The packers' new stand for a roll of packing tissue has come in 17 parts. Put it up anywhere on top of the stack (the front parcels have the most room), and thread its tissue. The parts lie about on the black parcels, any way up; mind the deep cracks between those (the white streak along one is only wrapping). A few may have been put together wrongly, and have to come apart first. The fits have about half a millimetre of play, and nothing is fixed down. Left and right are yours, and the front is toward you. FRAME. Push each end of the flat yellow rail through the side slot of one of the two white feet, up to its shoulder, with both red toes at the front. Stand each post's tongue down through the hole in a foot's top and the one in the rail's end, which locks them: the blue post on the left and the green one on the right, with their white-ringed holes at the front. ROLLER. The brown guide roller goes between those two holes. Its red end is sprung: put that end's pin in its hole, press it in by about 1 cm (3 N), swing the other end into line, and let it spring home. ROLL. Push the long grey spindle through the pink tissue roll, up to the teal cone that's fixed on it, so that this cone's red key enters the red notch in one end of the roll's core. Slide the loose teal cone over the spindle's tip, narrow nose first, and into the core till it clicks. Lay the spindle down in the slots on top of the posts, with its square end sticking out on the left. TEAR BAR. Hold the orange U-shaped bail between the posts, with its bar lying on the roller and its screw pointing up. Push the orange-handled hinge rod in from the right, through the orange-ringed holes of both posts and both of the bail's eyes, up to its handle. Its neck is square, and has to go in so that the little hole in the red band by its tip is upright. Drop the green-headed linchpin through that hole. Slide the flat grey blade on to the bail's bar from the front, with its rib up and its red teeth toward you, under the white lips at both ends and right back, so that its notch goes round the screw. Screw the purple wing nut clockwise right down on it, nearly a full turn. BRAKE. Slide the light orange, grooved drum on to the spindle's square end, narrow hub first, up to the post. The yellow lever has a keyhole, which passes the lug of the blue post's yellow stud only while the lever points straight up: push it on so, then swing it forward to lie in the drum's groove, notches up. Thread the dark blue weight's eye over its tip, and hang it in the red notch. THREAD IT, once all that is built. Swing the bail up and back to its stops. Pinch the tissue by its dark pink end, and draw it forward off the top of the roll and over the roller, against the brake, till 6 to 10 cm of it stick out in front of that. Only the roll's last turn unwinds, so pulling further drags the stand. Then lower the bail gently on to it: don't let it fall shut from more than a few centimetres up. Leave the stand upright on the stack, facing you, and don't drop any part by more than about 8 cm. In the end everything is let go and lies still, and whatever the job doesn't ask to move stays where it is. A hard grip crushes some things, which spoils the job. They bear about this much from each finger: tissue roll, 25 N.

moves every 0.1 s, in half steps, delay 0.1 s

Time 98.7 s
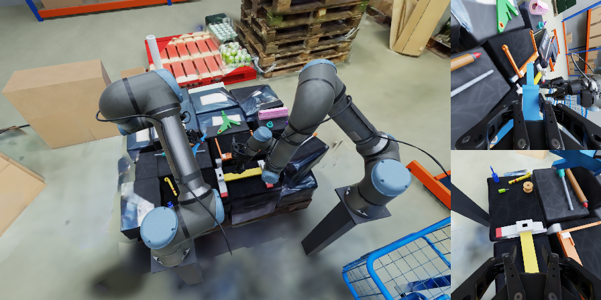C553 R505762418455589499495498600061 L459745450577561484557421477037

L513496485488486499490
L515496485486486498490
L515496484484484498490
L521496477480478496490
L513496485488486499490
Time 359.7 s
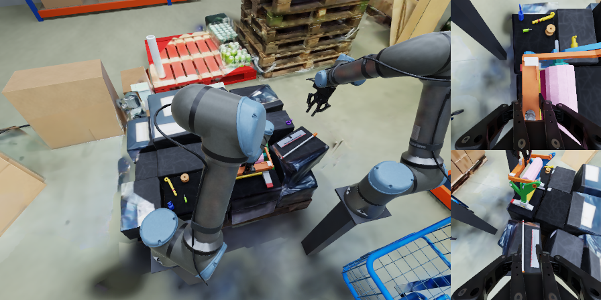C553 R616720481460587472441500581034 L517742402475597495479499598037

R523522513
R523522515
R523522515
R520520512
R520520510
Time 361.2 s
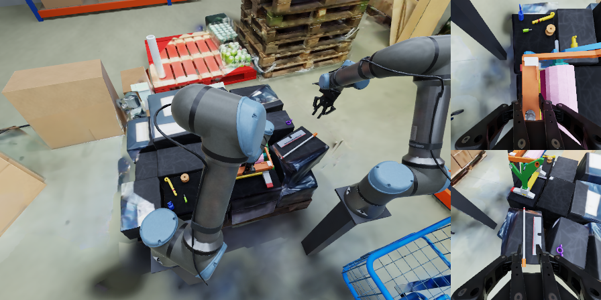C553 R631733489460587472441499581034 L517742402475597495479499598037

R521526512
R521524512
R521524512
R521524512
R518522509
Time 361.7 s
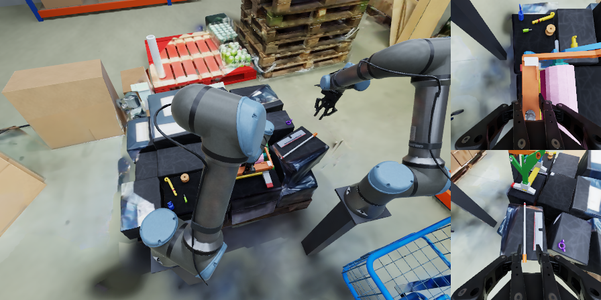C553 R636738492460587472441499581034 L517742402475597495479499598037

R518522509
R518524509
R520526510
R520526510
R520526510
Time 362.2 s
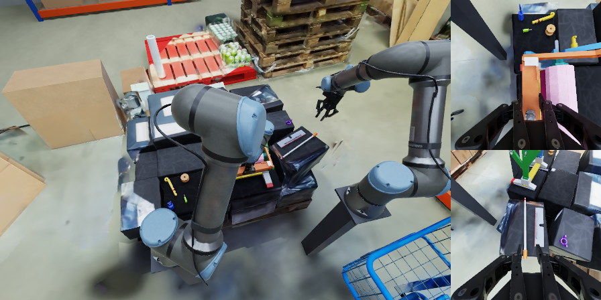C553 R640743494460587472441500581034 L517742402475597495479499598037

R521526512
R522526510
R518524509
R515524506
R514526508
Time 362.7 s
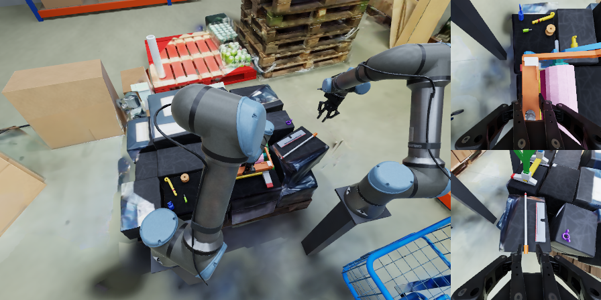C553 R644748496460587472441500581034 L517742402475597495479499598037

R518530509
R518530509
R519530507
R517530507
R517528507
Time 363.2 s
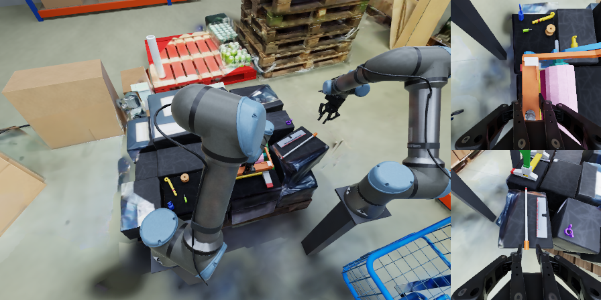C553 R648754498460587472441500581034 L517742402475597495479499598037

R514524508
R511524505
R507526504
R506524502
R508522502
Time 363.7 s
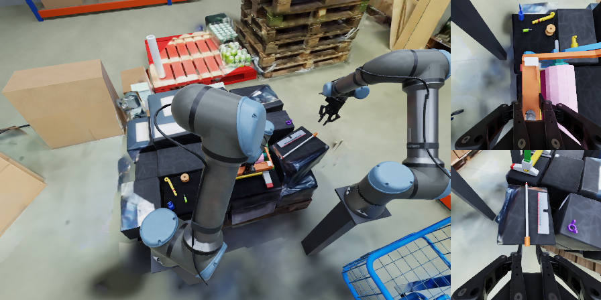C553 R651759499460587472441500581034 L517742402475597495479499598037

R506520502
R506520502
R504516501
R504516501
R504514501
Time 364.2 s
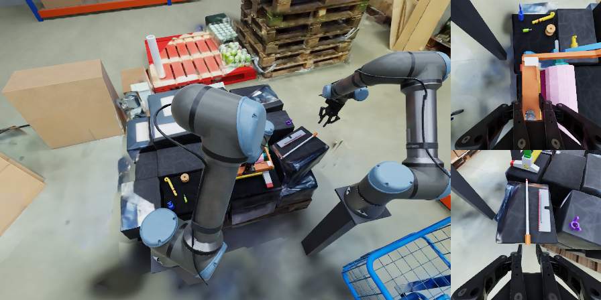C553 R652763500460587472441500581034 L517742402475597495479499598037

R504514501
R504512501
R502512501
R502510501
R502510501
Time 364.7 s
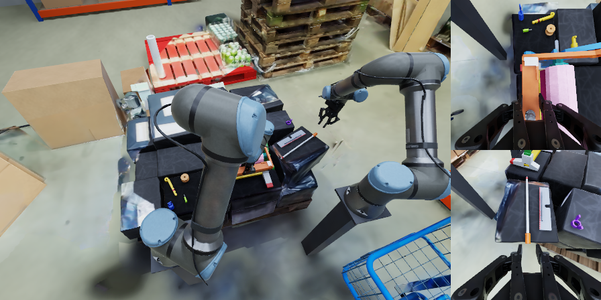C553 R652765500460587472441500581034 L517742402475597495479499598037

R502508501
R502508501
R502508501
R502510501
R502510501
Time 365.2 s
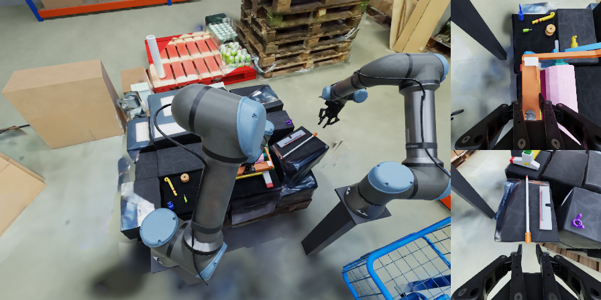C553 R653766500460587472441500581034 L517742402475597495479499598037

R502508501
R502508501
R502508501
R502510501
R502508501
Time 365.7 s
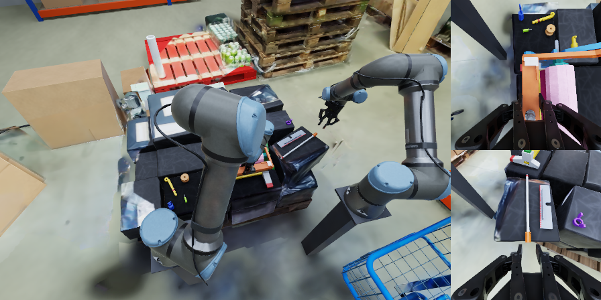C553 R653767500460587472441500581034 L517742402475597495479499598037

R502508499
R502506499
R502504501
hold
hold
hold
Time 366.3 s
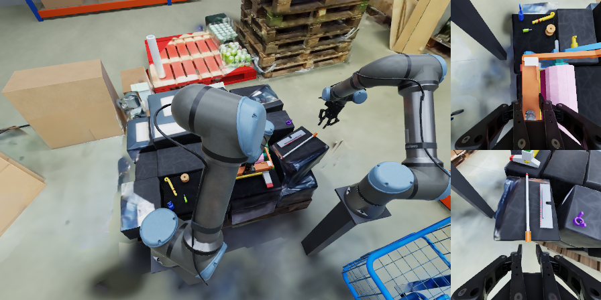C553 R653768500460587472441500581034 L517742402475597495479499598037

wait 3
R495510496
R490520493
R486528490
R488524492
R490522493
R490518493
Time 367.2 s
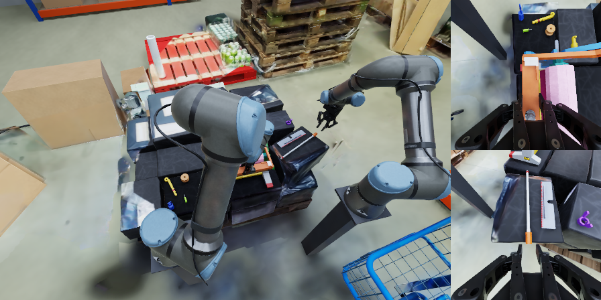C553 R652773499460587472441500581034 L517742402475597495479499598037

R488518492
R490516493
R491516493
R491514493499500502500
R493512496
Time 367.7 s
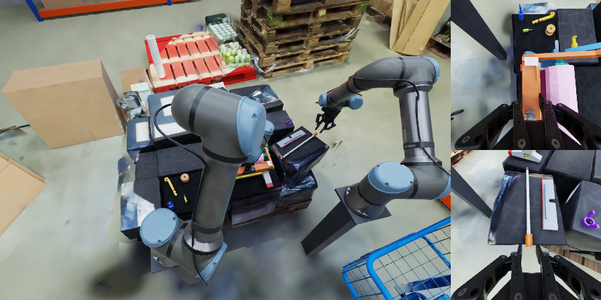C553 R650776498460587472441499581034 L517742402475597495479499598037

R493510496
R495510496
R493508496
R493508496
R493508496
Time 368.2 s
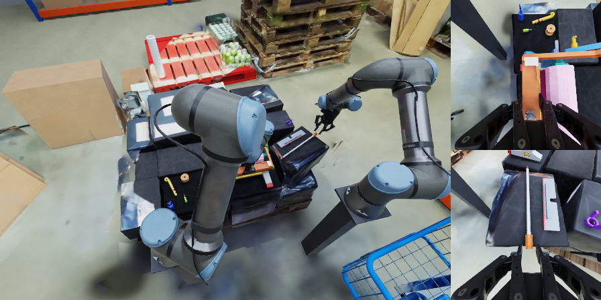C553 R649779497460587471441499581034 L517742402475597495479499598037

R495508496
R495506496
R495506496
R495506496
R495506496
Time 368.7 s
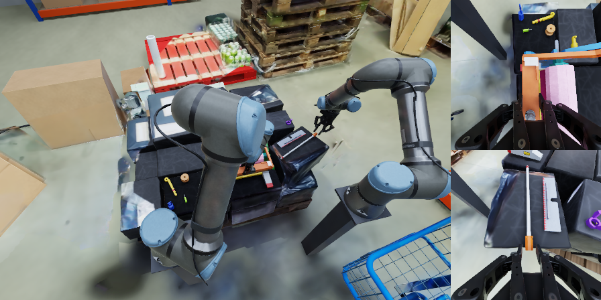C553 R649780497460587471441499581034 L517742402475597495479499598037

R495506496
R495506496
R495506496
R495504496
R495504496
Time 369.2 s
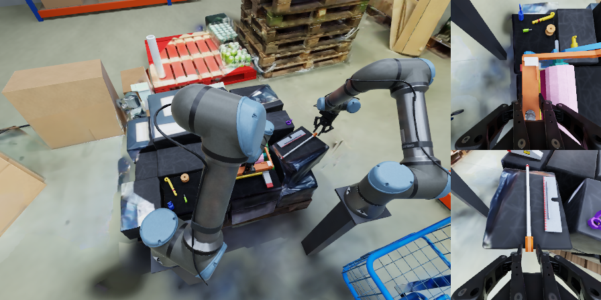C553 R648781496460587472441499581034 L517742402475597495479499598037

R497506497
R497506497
R497504497
hold
hold
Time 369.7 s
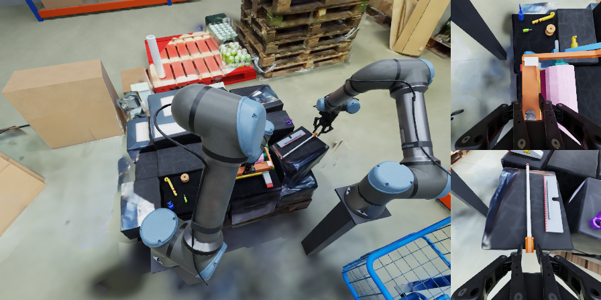C553 R648782496460587471441499581034 L517742402475597495479499598037

hold
hold
hold
R498500501
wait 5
R498500499500500500466
R498500499500500500466
R498500499500500500467
R501500498500500500482
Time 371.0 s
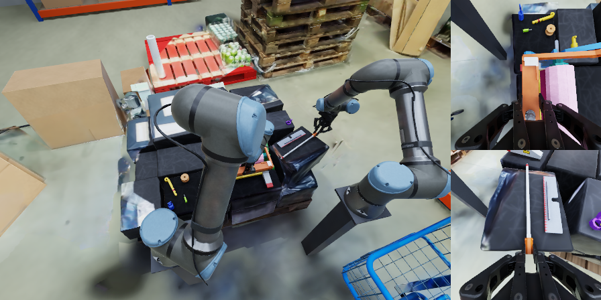C553 R647782496460587471441499581019 L517742402475597495479499598037

R501500498500500500482
R501500498500500500482
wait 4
R499488502
R499476502
R500466500
R500464500
R500466500
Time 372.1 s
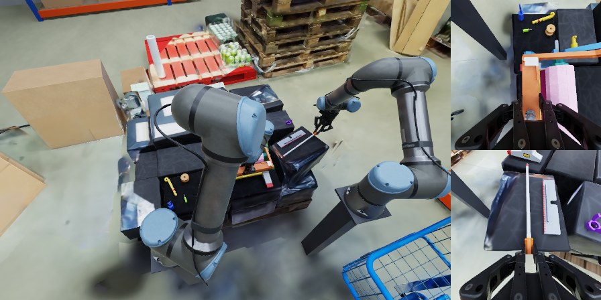C553 R647778496460587471441499581019 L517742402475597495479499598037

R499466502
R500478500
R500476500
R500474500
R499466502
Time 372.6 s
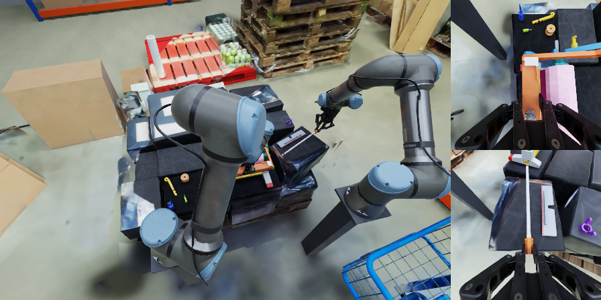C553 R647772496460587471441499581019 L517742402475597495479499598037

R500466500
R500478500
R500490500
hold
hold
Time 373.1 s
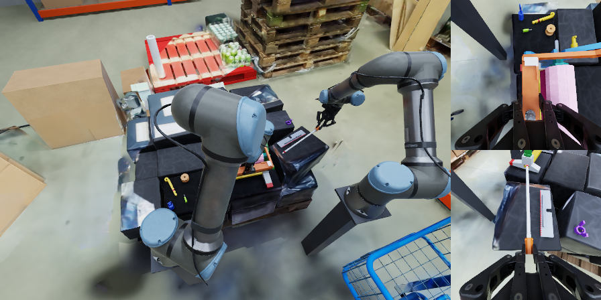C553 R647767496460587471441499581019 L517742402475597495479499598037

hold
R497490495500502500490
R490464476500512500490
R481428449501524498490
R473400421501536498490
R468388401500542500490
R466390386499544502490
R468402385499540502490
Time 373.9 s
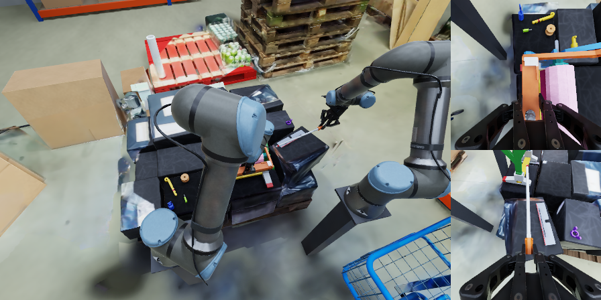C553 R642749480455587481461500592019 L517742402475597495479499598037

R475424399499532502490
R484452433499520502490
R492478471499510502490
R498494493
hold
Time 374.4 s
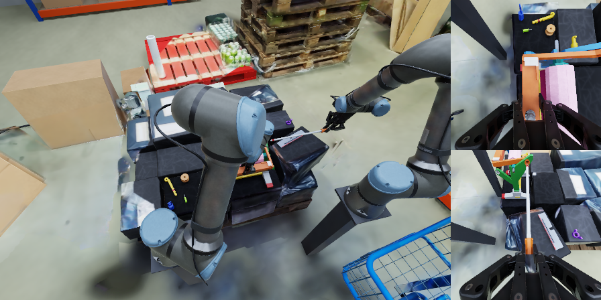C553 R638736464451586490480500598019 L517742402475597495479499598037

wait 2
R496502499
R492502498
R488502497
R490502497
R490502497
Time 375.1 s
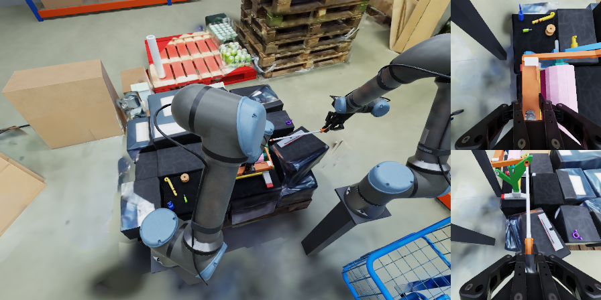C553 R637736464451586490480500598019 L517742402475597495479499598037

R492502498
R493502496
R494502498
R495504496
R494502498
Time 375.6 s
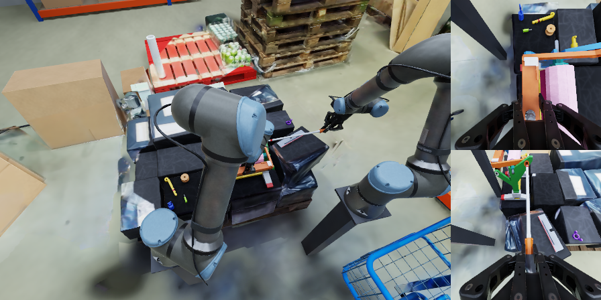C553 R635736464451586490480500598019 L517742402475597495479499598037

R493504496
R492502498
R492504498
R494502498
R495504496
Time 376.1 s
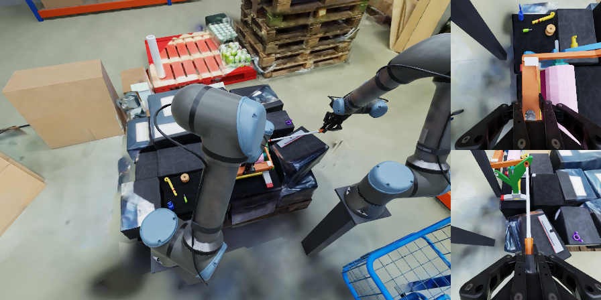C553 R634737463451586490480500598019 L517742402475597495479499598037

R493502496
R493502496
R494502498
hold
hold
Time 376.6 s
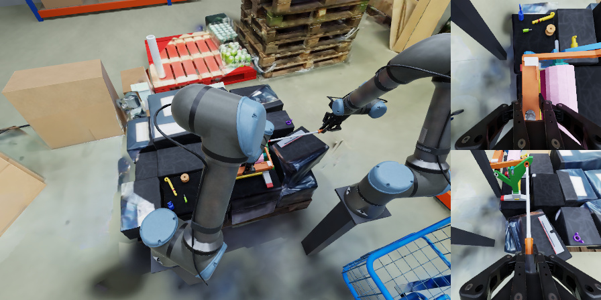C553 R633737463451586490480500598019 L517742402475597495479499598037

hold
hold
R499500498
R499498496
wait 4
L498504501
L493506502501498498490
L494506500
R496500499 L496502499
R494500498
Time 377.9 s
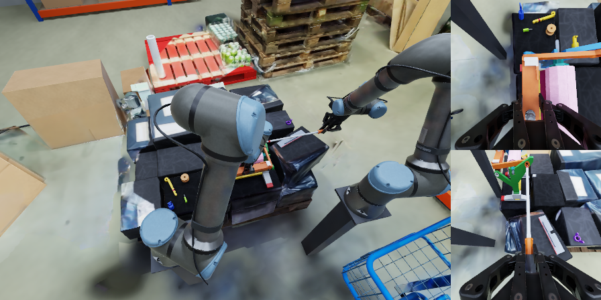C553 R633737462451586490480500598019 L516743402476597496478499598037

R494500498
R494500498
R494500498
R494500500
R496500501
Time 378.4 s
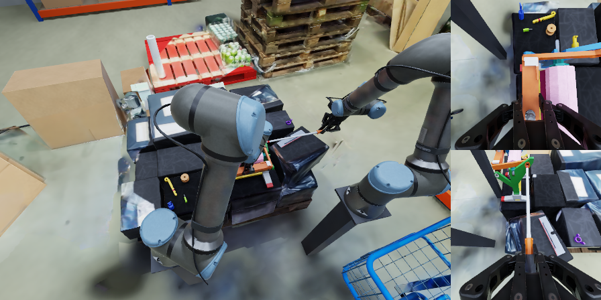C553 R632737462451586490480500598019 L516743402476597496478499598037

R494500500
R494500498
R496500499
R496500499
R496500501
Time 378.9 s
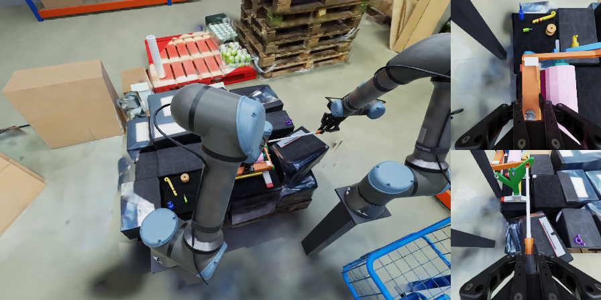C553 R630737462451586490480500598019 L516743402476597496478499598037

R494500500
hold
R496500501
R496500499
R494500498
